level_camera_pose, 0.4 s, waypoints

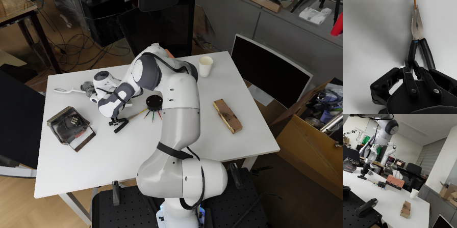R -304 1130 820, 0 100 0, 40 0 -91, 20. Camera 1146, 0 79 61, 100 0 0
R424783455500600500540500409020

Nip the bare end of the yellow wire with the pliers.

R424782456500600502530502405000
